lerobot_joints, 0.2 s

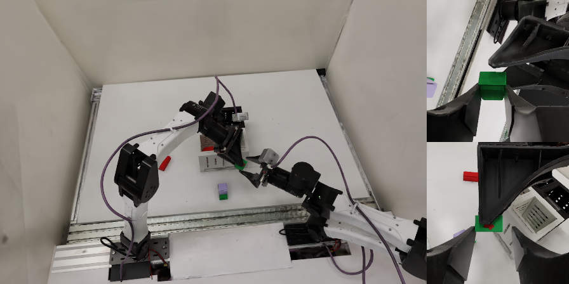R joints 48 37 17 14 -5 -13, 193 -77 199, 60 80 -8, 79 -57 22, 46. L joints -40 113 100 -60 56 -7, 210 -56 200, -40 -74 -53, -46 -34 82, 31. Camera -184 49 966, 53 -3 -85, -10 -100 -2
{"right_j1.pos": 48.0, "right_j2.pos": 36.6, "right_j3.pos": 17.3, "right_j4.pos": 14.2, "right_j5.pos": -5.1, "right_j6.pos": -12.8, "right_grip.pos": 54, "left_j1.pos": -39.8, "left_j2.pos": 112.9, "left_j3.pos": 100.2, "left_j4.pos": -59.9, "left_j5.pos": 56.1, "left_j6.pos": -6.9, "left_grip.pos": 36}

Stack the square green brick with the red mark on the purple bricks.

{"right_j1.pos": 47.4, "right_j2.pos": 30.2, "right_j3.pos": 16.7, "right_j4.pos": 8.3, "right_j5.pos": -5.8, "right_j6.pos": -12.8, "right_grip.pos": 55, "left_j1.pos": -39.6, "left_j2.pos": 116.1, "left_j3.pos": 108.3, "left_j4.pos": -72.2, "left_j5.pos": 50.4, "left_j6.pos": 5.3, "left_grip.pos": 24}
